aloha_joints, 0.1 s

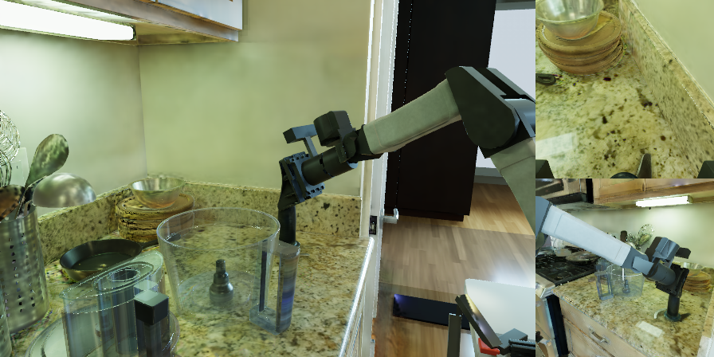R joints -34 124 96 -2 -17 -10, 522 -294 106, 85 -21 -48, -24 -97 0, 35. Camera 233 528 378, 37 -90 -24, -93 -38 0
[-0.585, 2.165, 1.679, -0.037, -0.302, -0.176, 0.47]

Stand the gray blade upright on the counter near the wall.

[-0.585, 2.166, 1.679, -0.044, -0.295, -0.173, 0.86]
